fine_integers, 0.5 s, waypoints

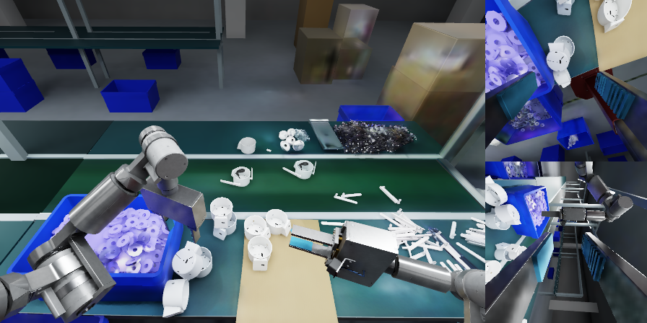R 320 -118 403, 34 94 -4, -1 4 100, 36. L 400 158 300, 0 -1 -100, -42 -91 1, 74. Base. Head 0 41. Camera 56 1 848, 75 0 -66, 0 -100 1
31982,-11779,40285,3430,20668,19825,3561,39963,15752,29956,30597,-6678,-24,7400,0,0,0,2,7170

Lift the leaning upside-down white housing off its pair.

31981,-11777,40285,3431,20668,19826,3573,39961,15732,29957,30590,-6669,-30,7400,2487,259,-23,0,7169
